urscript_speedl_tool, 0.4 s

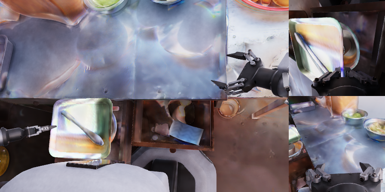R 59 663 234, -68 57 46, 56 0 83, 90. L -614 830 94, 64 72 27, -75 66 3, 10. Camera 1059, -25 94 23, 97 25 0

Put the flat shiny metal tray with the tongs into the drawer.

speedl(in_tool([0.000, 0.000, 0.000, 0.00, 0.00, 0.00]), a=5) # right
rq_move(1) # right
speedl(in_tool([0.010, 0.084, 0.076, 0.01, 0.04, 0.05]), a=5) # left
rq_move(255) # left
